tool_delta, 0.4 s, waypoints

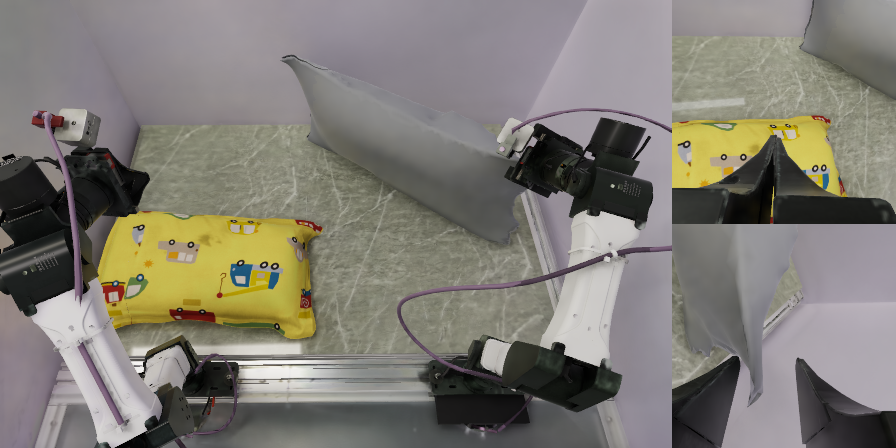R 365 598 495, -26 55 80, 41 -68 60, 46. L -305 537 406, 22 30 93, 97 -17 -18, 0. Camera 965, 1 86 51, 100 -1 0

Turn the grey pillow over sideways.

R482502513499499505505 L500500500500500500500
